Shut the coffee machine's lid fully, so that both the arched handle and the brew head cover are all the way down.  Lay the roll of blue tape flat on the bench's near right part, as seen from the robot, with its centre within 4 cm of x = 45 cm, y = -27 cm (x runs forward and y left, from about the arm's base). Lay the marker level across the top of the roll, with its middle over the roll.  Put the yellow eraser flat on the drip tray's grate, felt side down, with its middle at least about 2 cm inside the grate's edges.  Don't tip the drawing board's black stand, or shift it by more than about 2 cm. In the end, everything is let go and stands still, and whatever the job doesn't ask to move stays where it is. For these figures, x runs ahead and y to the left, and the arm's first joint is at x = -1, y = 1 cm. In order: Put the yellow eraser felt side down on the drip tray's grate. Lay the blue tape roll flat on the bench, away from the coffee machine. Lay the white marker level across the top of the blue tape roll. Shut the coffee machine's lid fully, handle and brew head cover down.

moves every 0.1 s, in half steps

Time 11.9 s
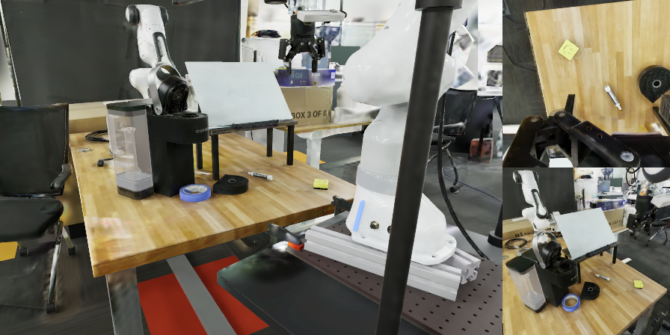C518 R540518529503600504408505461088e582429416

R508524504500492500500
R516550509498482501500
R532598519498466501500
R545640527498454501500
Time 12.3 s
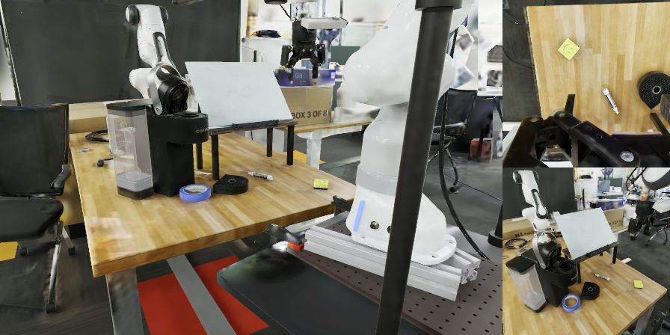C518 R541522529503600504411504454088e582429417

R553670533498444501500
R558682533497440499500
R556686534497436499500
R554684535497436499500
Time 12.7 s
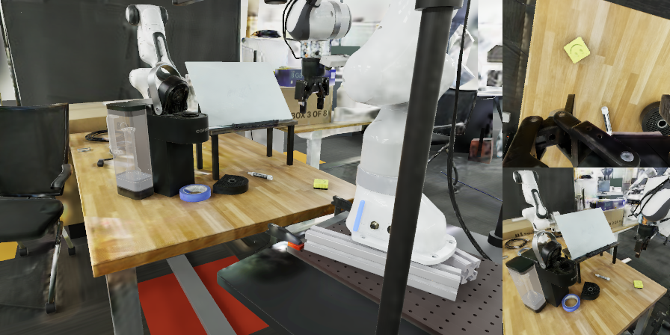C518 R550548534501600503428503431088e578428429

R551682538496436501500
R549682538496436501500
R548682543498436501500
R548684543497436499500
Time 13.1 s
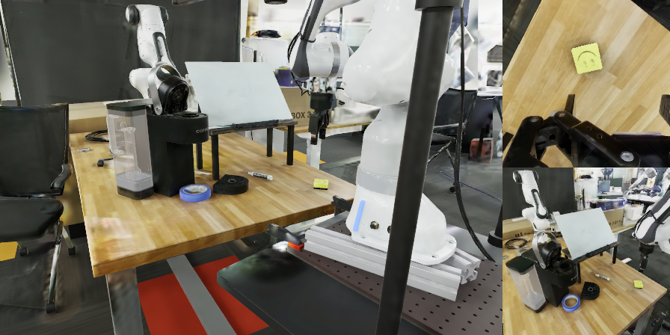C518 R558574537499600501454500411088e569432449

R541670541499450498500
R532658540499464498500
R518628534501480497500
R505602528502490499500
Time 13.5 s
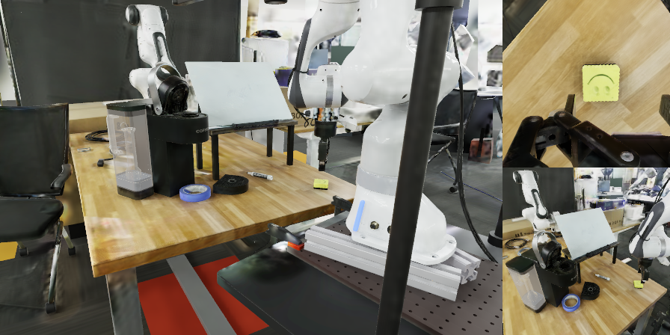C518 R564600540501600499474499404088e560443470

R498562524
R494530521
R496508520
R498496518
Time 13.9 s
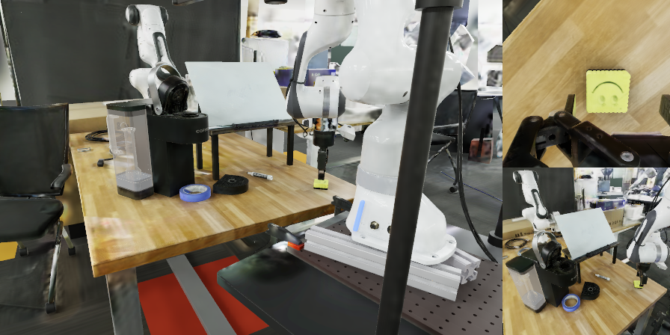C518 R564607541501600499475499403088e559448476

R496494514
R499496509
hold
hold
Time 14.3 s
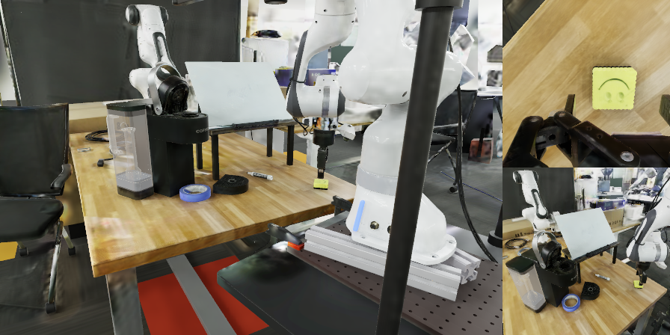C518 R564606543500600500475500403088e559448477

hold
hold
R499516498
R501534497
R503544497
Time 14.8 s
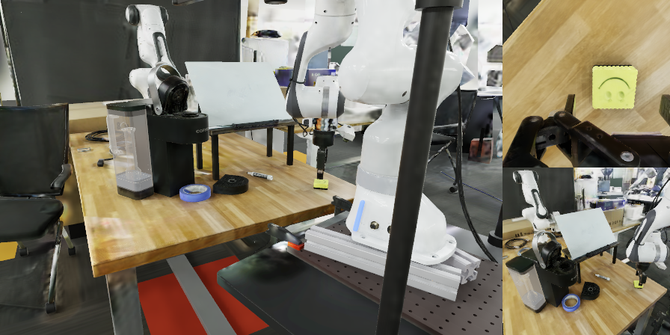C518 R563607542500600501475500403088e559449478

R508552497
R507548502
R504544505
R502530506
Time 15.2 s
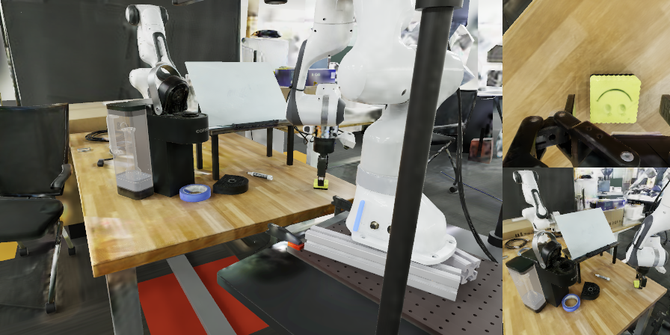C518 R564613542500600500475500403088e560452481

R500520506
R500512506
R500506506
R501506504500500500460
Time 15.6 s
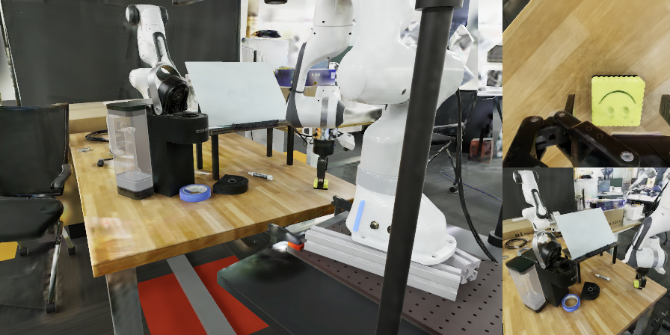C518 R564614542500600500475500403087e560453483

R501506502500500500460
R501508502500500500460
R501506502500500500460
R501504502500500500460
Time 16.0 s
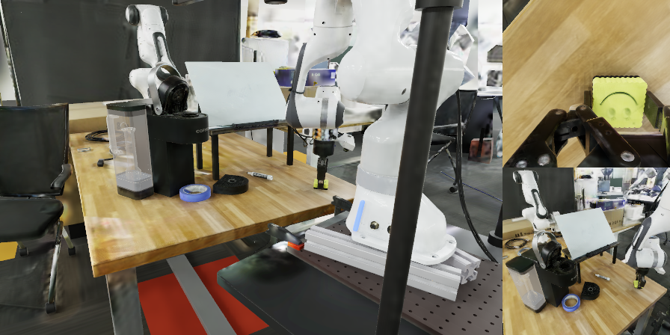C518 R564615542500600500475500403053e560454483

R500502500500500500460
R500474500500500500460
R500448500500500500460
R487406498500500500460
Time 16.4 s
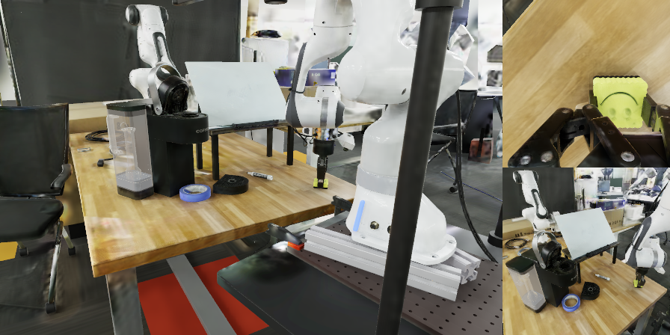C518 R564614544500600501475501403047e560453482

R474366492497500499460
R425370477
R382388462
R343428448
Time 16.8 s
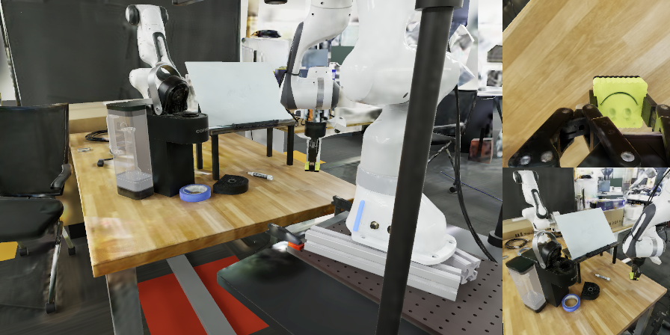C518 R553598546499600502476502403047e557445472

R328462442
R327484444494502496490
R329492450494502496490
R329492463496504495490
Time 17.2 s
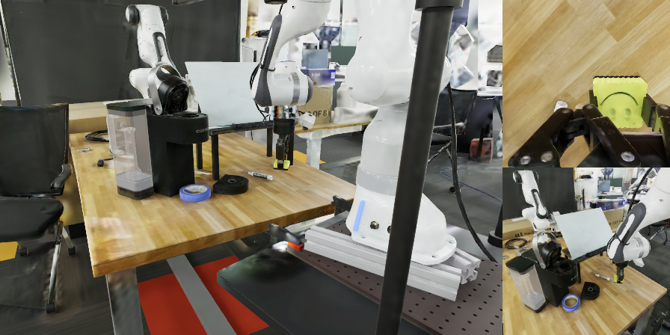C518 R524595539498600502476501403047e548444466

R328494474496504495490
R330498479496504495490
R331504481496502493490
R366530486497502492490
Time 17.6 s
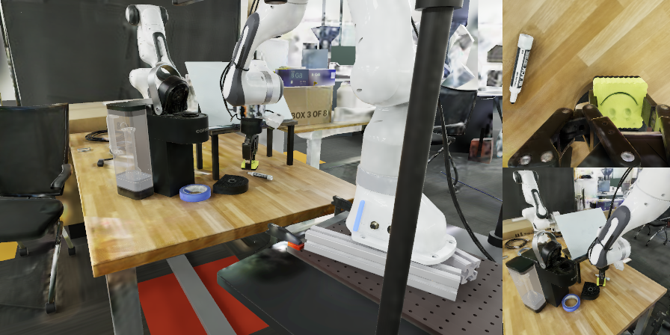C518 R499594536497600501476500403047e540446464

R398554492497504492490
R449564498497504492490
R483564506497504492490
R501550510499504492490
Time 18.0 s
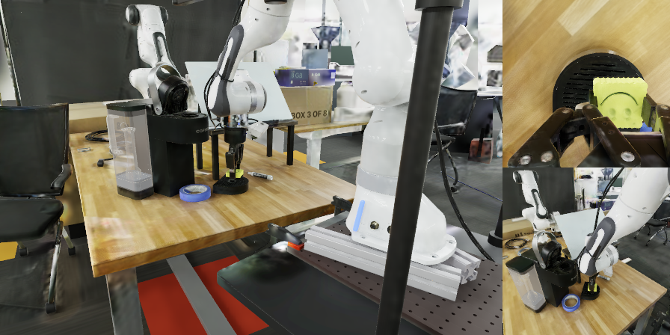C518 R486603534498600499477499403047e532453467

R503536509501504496490
R503518508
R502506506
hold
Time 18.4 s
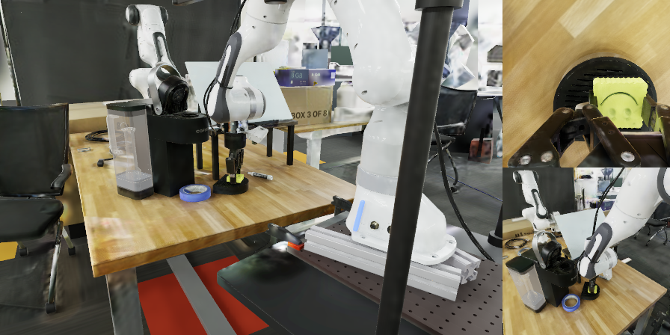C518 R486607535499600500476499403047e530456469

R501496502
hold
R503498497
R503498497
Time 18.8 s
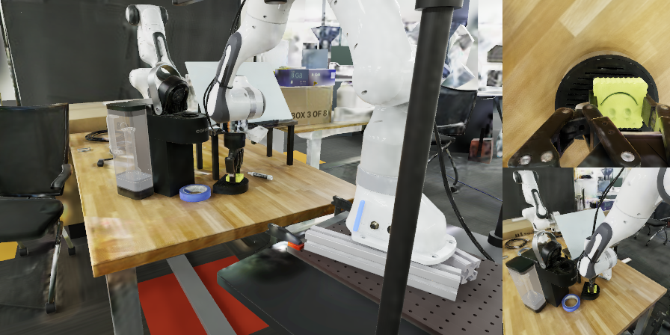C518 R486606535499600500475500403047e530456469

R503498497
R503498497
R503498497
R503498497
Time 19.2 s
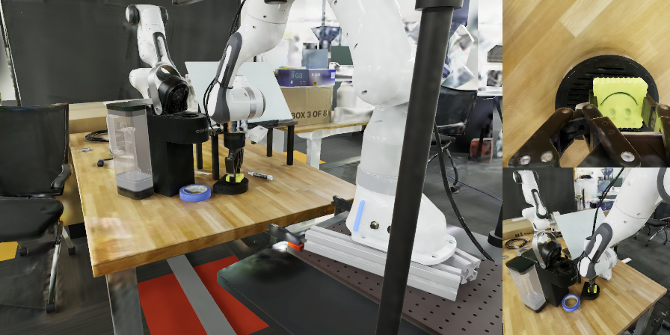C518 R486606535500600500475500403047e530456469

R503498497
R503498497
R503498497499500498526
R503496497499500498526
R503496497499500498526
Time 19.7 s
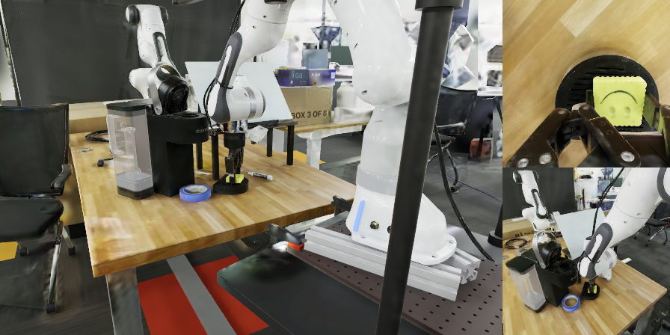C518 R486606535500600500475500403053e530456469

R503496497499500498520
R503462497503500501511
R503428497504502505500
R502412493516506516500
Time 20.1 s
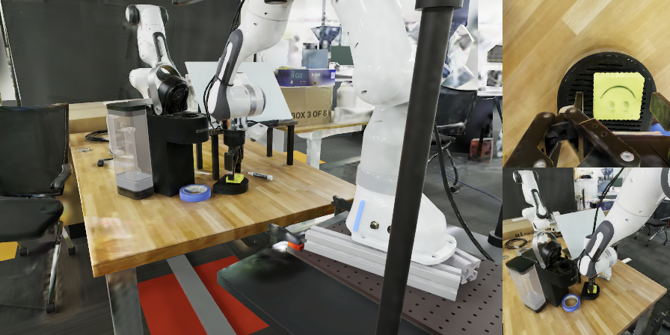C518 R485603536498600502474501403073e531454467

R502410487526512527500
R494434477532514533469
R488460464534516537469
R481484462533514535471
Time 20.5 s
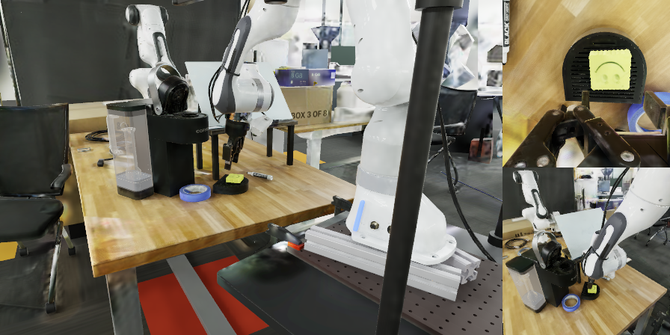C518 R482593534483597517467511406056e538447463

R476494468532512531481
R475500477523508530490
R470504487514504529500
R465510497503502533500
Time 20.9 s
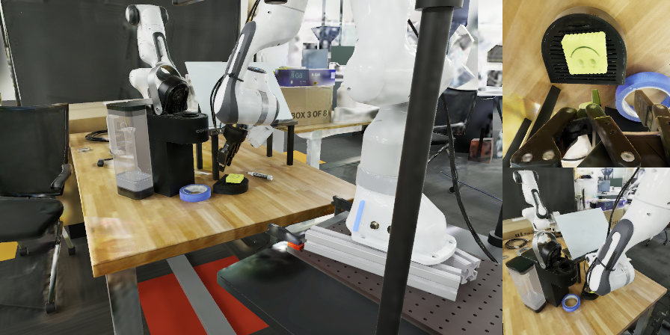C518 R477592527469591527462514409041e543448468

R457516504497498535500
R450522508493496541500
R444526510489496544500
R436544517493500534500
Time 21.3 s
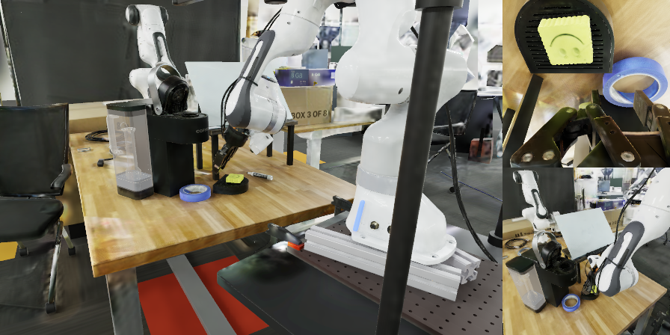C518 R471594526454586521464504407041e554455482

R427560527496504525500
R424566532501504515500
R426566529503504509500
R446550529504502505500
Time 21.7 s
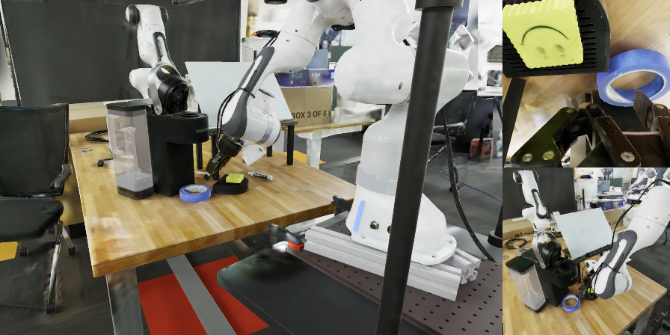C518 R463601527447583519464498407041e554465491

R469536527505502503500
R486522528507504502500
R496514527506504500500
R499510523508502499500
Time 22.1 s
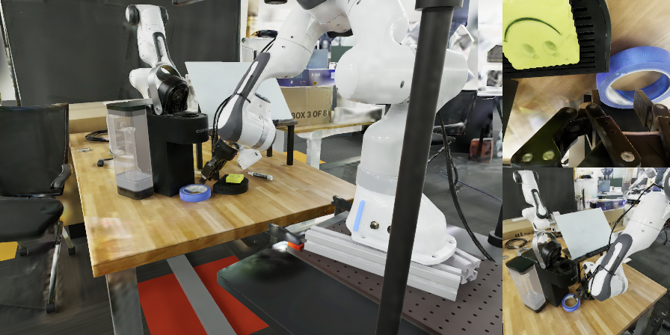C518 R460604528447582519463497407041e552469493

R499510522506502500500
R499510515506502500500
R498510511
R499508504
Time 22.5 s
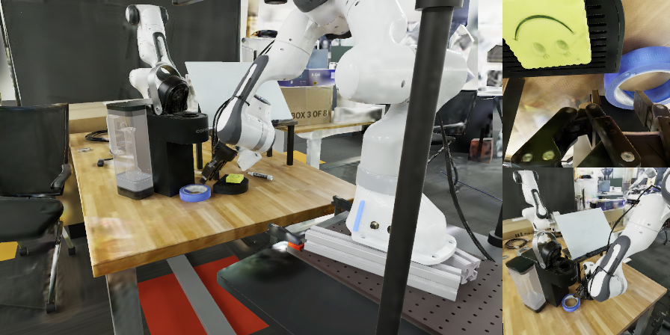C518 R460605530447582521463500407041e551470493

hold
hold
hold
R503496501
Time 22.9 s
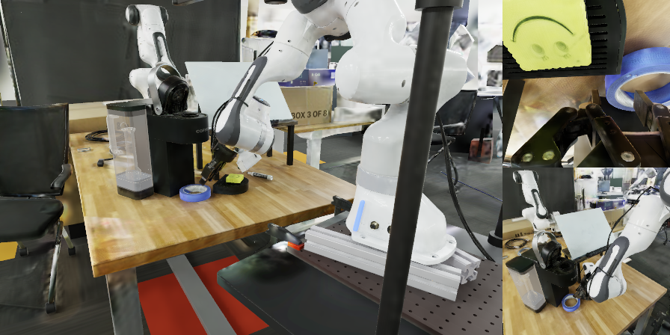C518 R460606530447582522462500407041e550471493

R502496499
R502496499
R502496499
R502496499
R502496499
R502496499
R494510502
R485524507
R480532509
R473540509
R473542507
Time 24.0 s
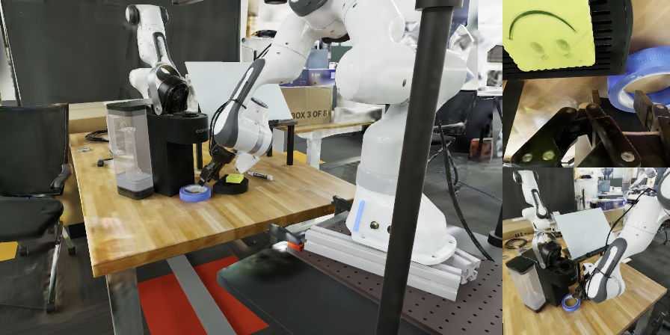C518 R458607532447582522462501407041e549473494

R475542506
R483532506
R489524506
R493518504
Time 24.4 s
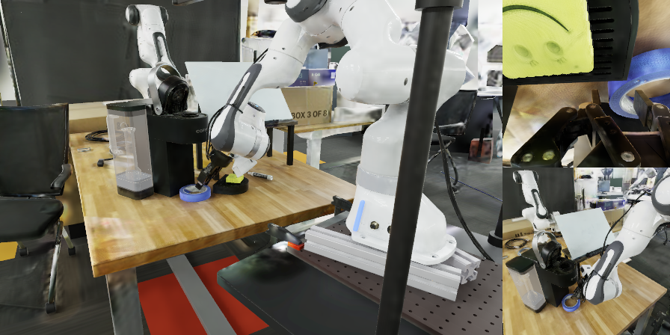C518 R456610532447582522462500407041e547476495

R494516502
R496514499499498498460
R496514499497498499460
R496510499497500499460
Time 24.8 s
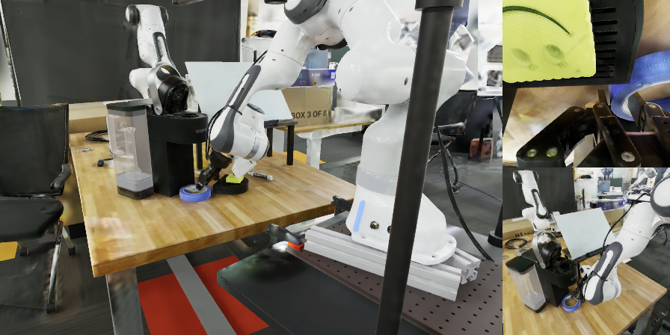C518 R456611532447582522462500407030e546477495

R497506499498500501470
R500504500500500500479
R501502497500500500484
R509480490500500500484
R520458483500500500484
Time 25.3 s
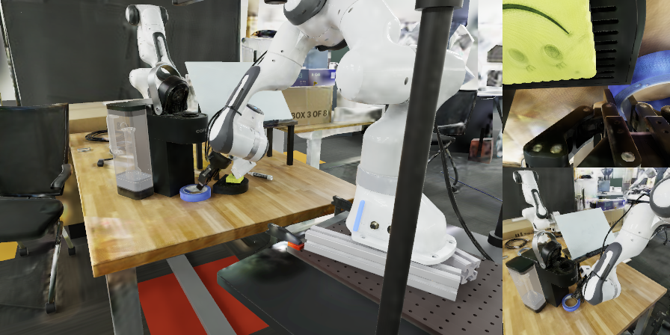C518 R455612533447582522462500407016e547477495

R541430465
R562402447
R590384442
R614376443
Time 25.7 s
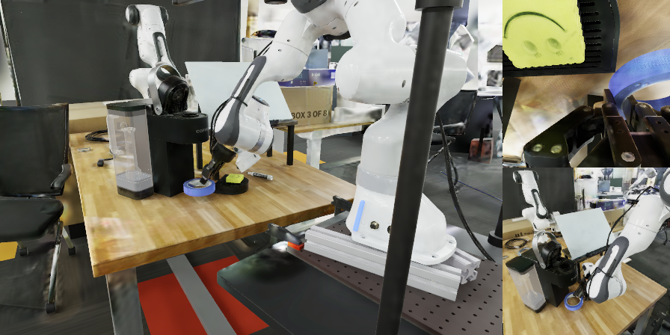C518 R461603529447582521463500407015e552469492

R641394467
R661412490
R676442521
R680466540
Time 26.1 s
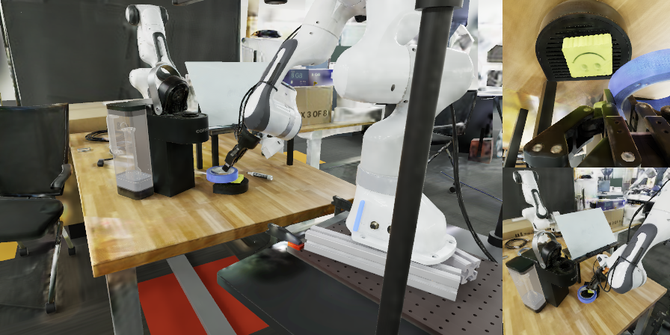C518 R482594531447582522462501407015e571459488

R677478554
R668484559
R658484563
R651486567
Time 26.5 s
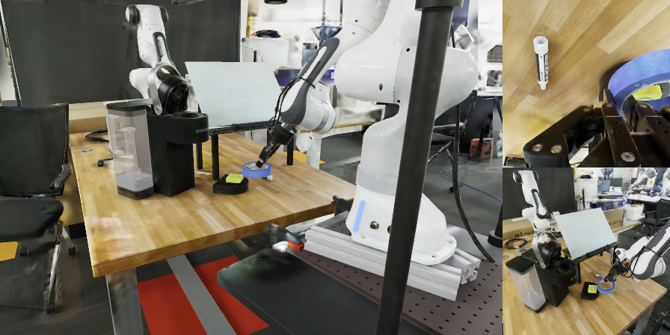C518 R511594542449583522461500408015e595459485

R645486573502496506490
R642486583503496508490
R640486590504496507490
R640486594505496509490
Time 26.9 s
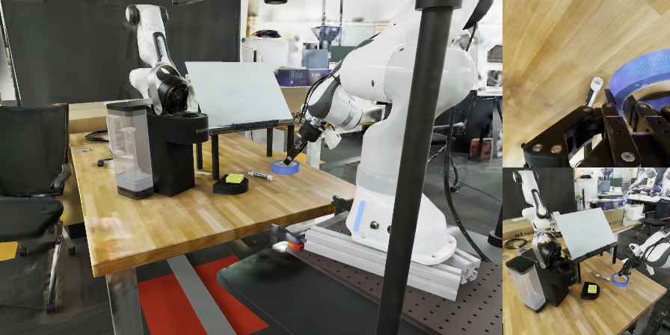C518 R536595553450584520461499408015e617465477

R621502590505496509490
R602520584507496508490
R560548564506498506490
R525568549506498506490
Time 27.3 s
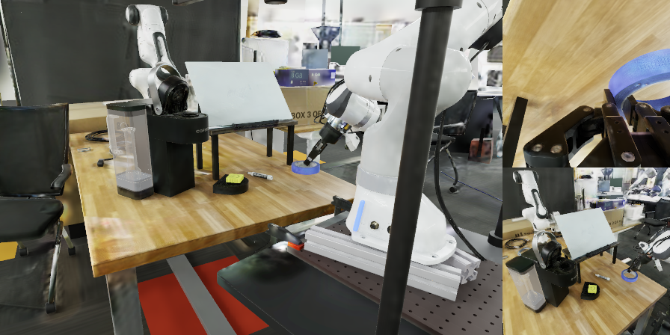C518 R554601563448583520461498408015e629476473

R500568532506496504490
R491556522505496503490
R491536522506498500490
R495518523508498499490
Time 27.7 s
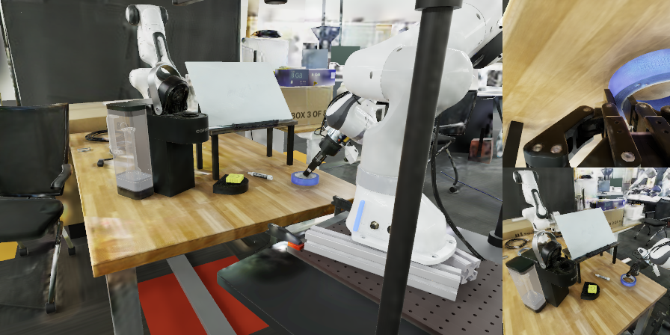C518 R553611564446582518462496408015e631485477

R499502522510500499490
R503492520510500499490
R502492518510500499490
R502492518510500499490
R502492518510500499490
R502492518510500499490
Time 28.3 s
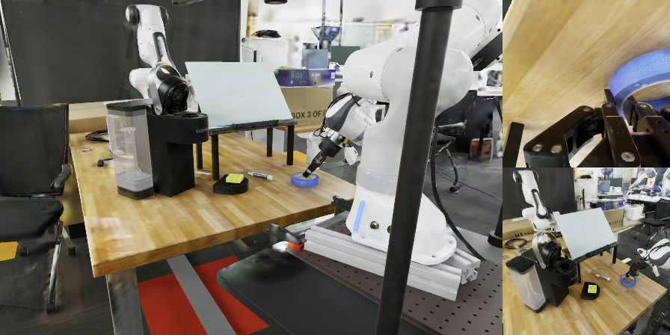C518 R553612565446582519463497407015e631486478

R501492515508500497490
R501492508
R499492503
R500494500
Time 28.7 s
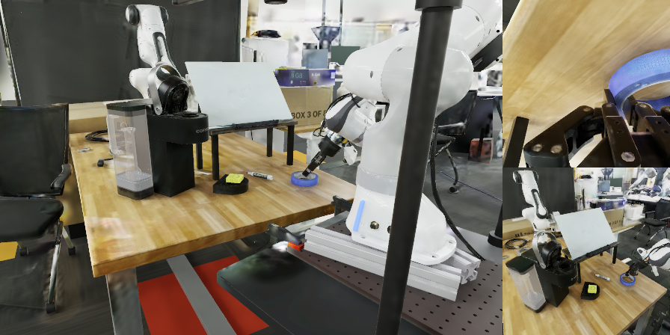C518 R553612567447582522463500407015e631487478

R501496497
R503496497
R503496497
R503496497
R503496497
R503496497
R501498496
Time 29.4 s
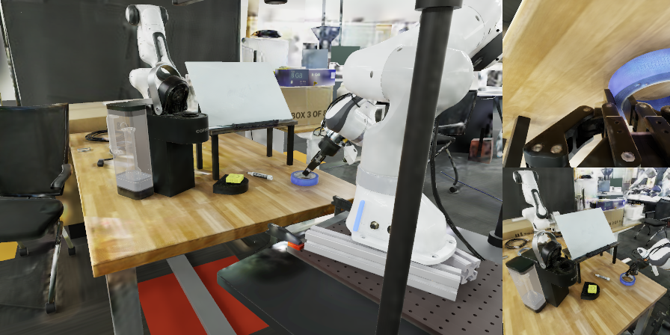C518 R553611567447582522463500407015e630487478

R500498494
R498500494
R498500494
R500500494
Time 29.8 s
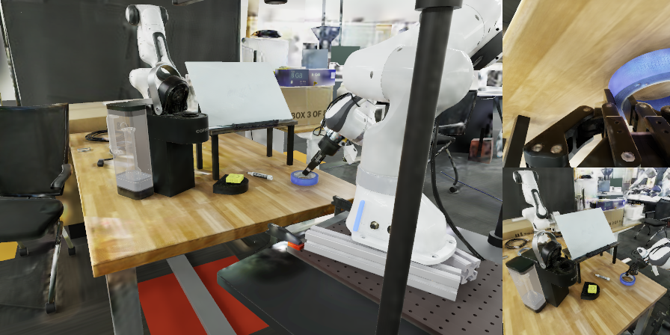C518 R553611567447582522463500407015e630486478

R501502496
hold
hold
hold
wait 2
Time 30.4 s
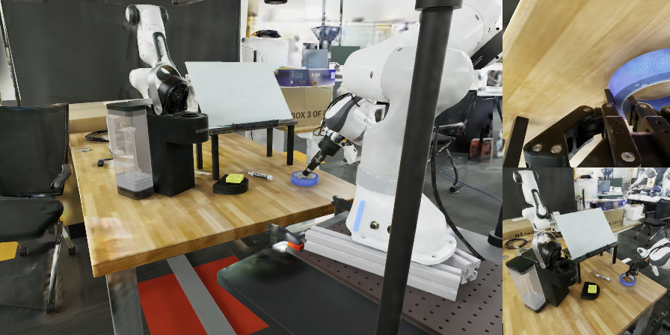C518 R553611566447582521463500407015e630486478

R500498500501500502526
R500498500501500502526
R500498500501500502526
R500498500501500502517
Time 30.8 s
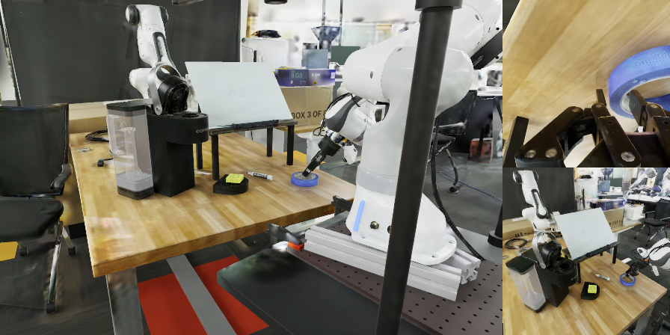C518 R553611566447582521463500407036e630485478

R521466493500502500508
R541434484501504497500
R528410476504510488519
R506398466505516477519
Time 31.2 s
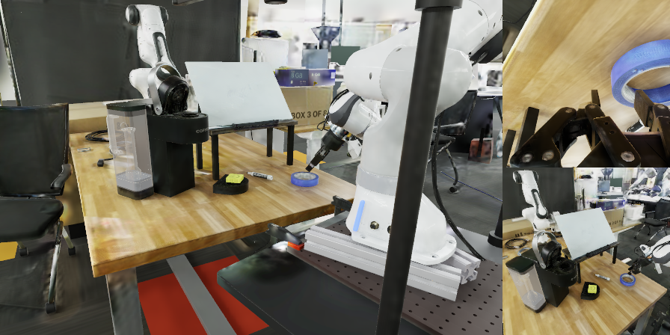C518 R557604566449582525459503409047e629480475

R457422466504518473517
R418446471504518473508
R398470480501516472500
R392478492499516473500
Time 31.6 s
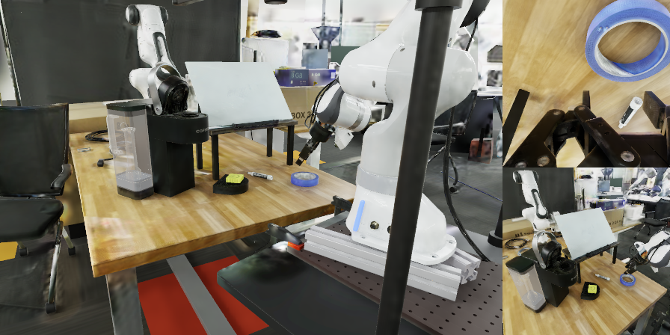C518 R545598561460587529453508412060e610462479

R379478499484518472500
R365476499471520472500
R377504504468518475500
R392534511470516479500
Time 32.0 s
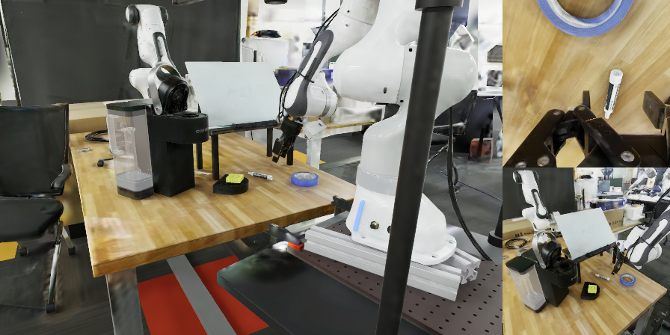C518 R524595560473594521448504415060e582453483

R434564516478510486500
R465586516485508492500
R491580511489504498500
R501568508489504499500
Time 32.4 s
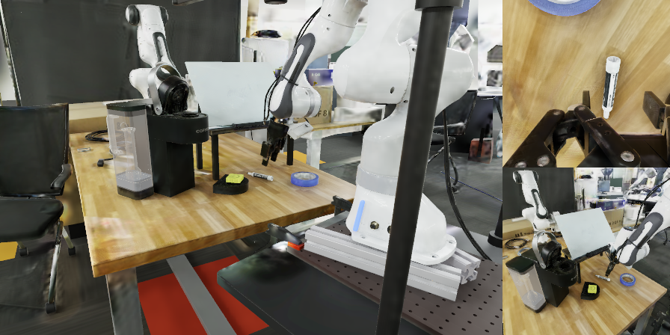C518 R517600562479596517445503417060e572456486

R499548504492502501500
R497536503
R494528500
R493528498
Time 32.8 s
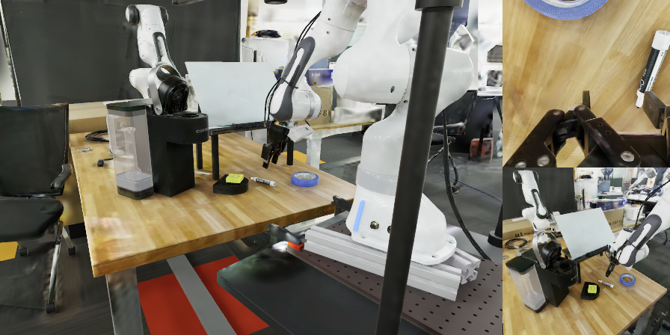C518 R518602563479596516444502417060e572458488

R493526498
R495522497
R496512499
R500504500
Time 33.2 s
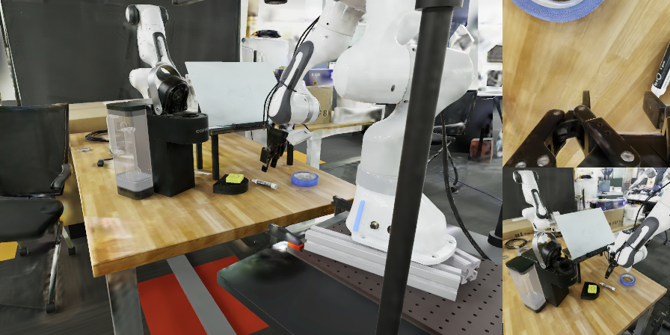C518 R517606562478597514444499417060e572460490

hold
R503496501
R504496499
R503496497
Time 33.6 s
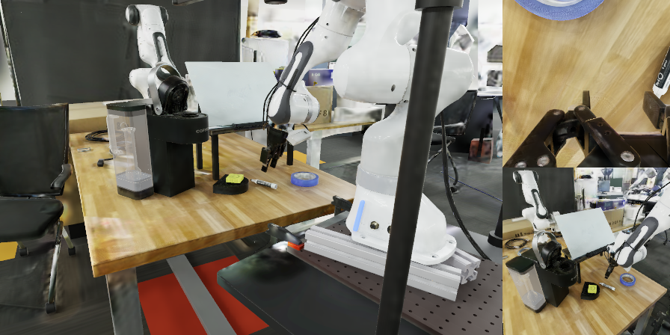C518 R517606563478597514444499417060e572460490

R503496497
R501496497
R501496497
R501496497
R503496497
R494494464492506488500
R487494430483512476500
R476494405476516466500
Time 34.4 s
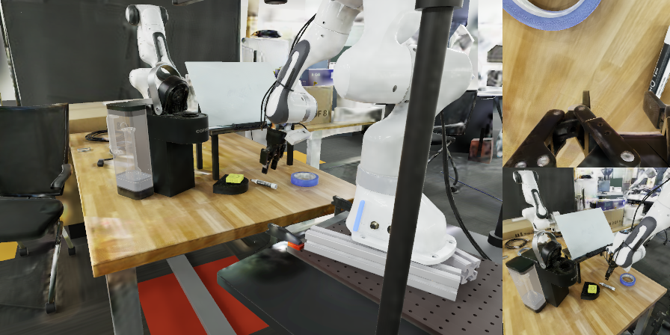C518 R517607560483598511443499418060e569459489

R470490392475520462500
R478502417482516472500
R492518446490512482500
R509538471496508493500
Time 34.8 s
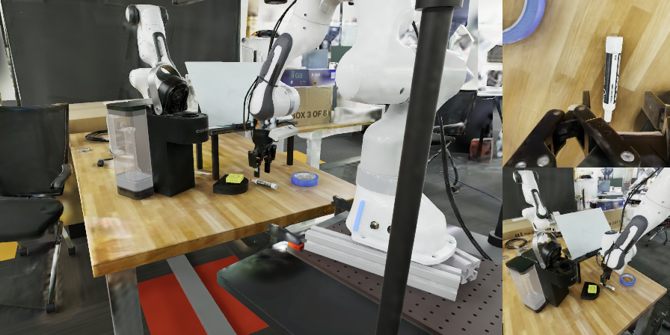C518 R511606546499600501439500421060e557455484

R519552487497508497500
R517554494
R506554498
R494542502
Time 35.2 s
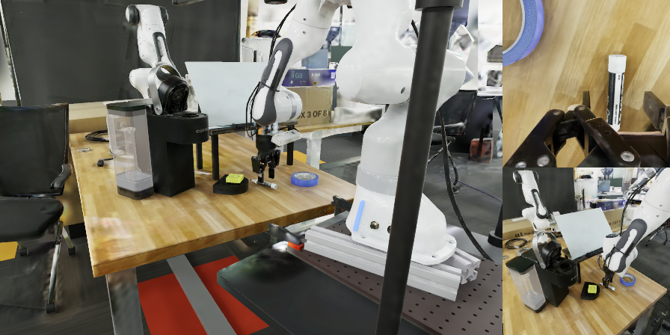C518 R514611544501600498437499422060e556457485

R489532504
R488524508
R491520510
R491518510
